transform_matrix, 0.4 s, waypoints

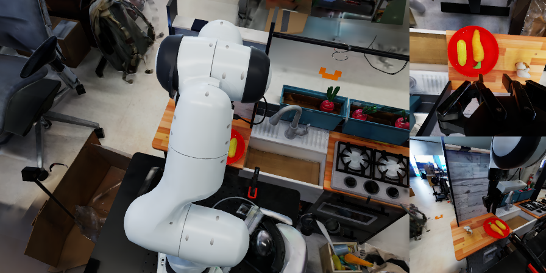R 543 88 168, 3 1 -100, -11 99 1, 45. Camera -185 -96 1265, 50 15 -85, 29 -96 0
matrix: -0.994 -0.110 0.028 0.543 -0.109 0.994 0.014 0.088 -0.029 0.011 -1.000 0.168; gripper: 0.045

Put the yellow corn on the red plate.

matrix: -0.997 -0.083 0.000 0.547 -0.083 0.997 -0.001 0.093 0.000 -0.001 -1.000 0.172; gripper: 0.044
